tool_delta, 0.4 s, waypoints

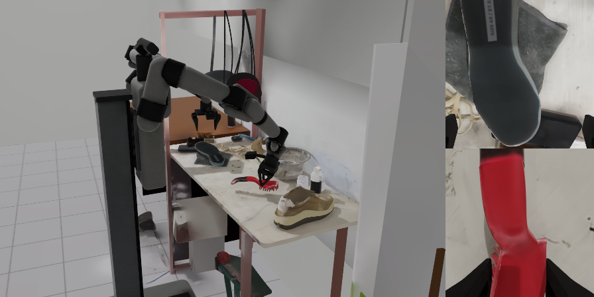R 171 779 1728, -27 96 11, 36 -1 93, 36. L -82 665 2117, -1 100 0, -96 -1 -26, 88. Camera 837, 0 34 94, 100 0 0

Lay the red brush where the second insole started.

R496485479500498502464 L500500500500500500501
